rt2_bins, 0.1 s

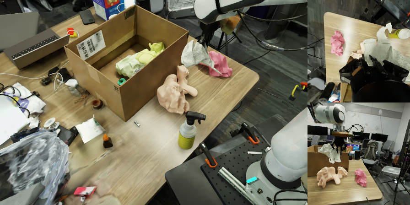R 519 -25 291, -1 0 -100, -53 85 1, 19. Camera -71 504 952, 53 -27 -81, -44 -90 0

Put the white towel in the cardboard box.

0 135 131 140 128 127 127 255
